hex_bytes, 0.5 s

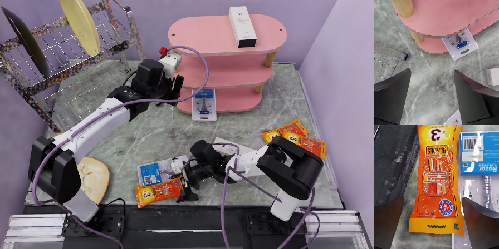R -27 929 297, -83 50 -24, -26 4 97, 87. L -48 715 574, 41 52 75, 88 0 -48, 65. Camera 958, 1 85 52, 100 -1 0

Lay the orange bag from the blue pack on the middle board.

78280585081380A7EA0BE8008008008008008003D9
